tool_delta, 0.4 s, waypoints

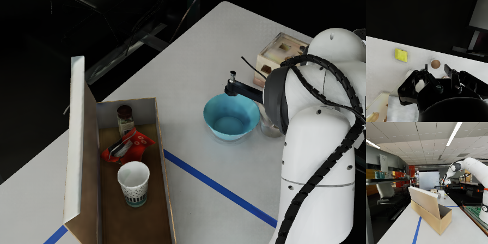R 482 1060 885, 10 99 -6, -44 -1 -90, 57. Camera 1132, 0 76 65, 100 0 0

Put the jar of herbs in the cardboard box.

R500503525501498497499
